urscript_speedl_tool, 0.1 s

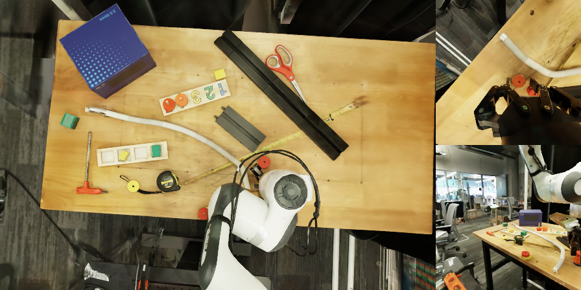R 142 998 -50, -1 100 -1, -68 0 74, 54. Camera 1023, 0 100 7, 100 0 0

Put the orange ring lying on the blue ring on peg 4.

speedl(in_tool([0.000, 0.000, 0.000, 0.00, 0.00, 0.00]), a=5)
rq_move(90)
